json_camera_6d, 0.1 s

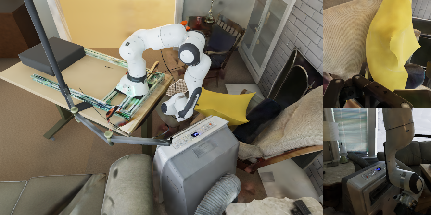R 260 16 1544, 72 4 70, 37 -87 -34, 84. Camera 1298, 0 -70 -72
{"arm": {"position": [0.260, 0.016, 1.544], "rotation": [-0.590, -0.500, 0.634, 0.372, -0.865, -0.336], "gripper": 0.084}}

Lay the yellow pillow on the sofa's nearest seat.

{"arm": {"position": [0.282, 0.014, 1.600], "rotation": [-0.607, -0.502, 0.616, 0.387, -0.864, -0.323], "gripper": 0.084}}
